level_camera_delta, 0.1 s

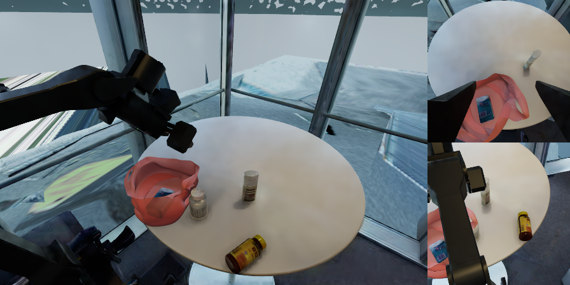R -98 287 465, 41 75 52, 78 0 -62, 86. Camera 561, -1 54 84, 100 1 0

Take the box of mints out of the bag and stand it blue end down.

R480535514480490513500
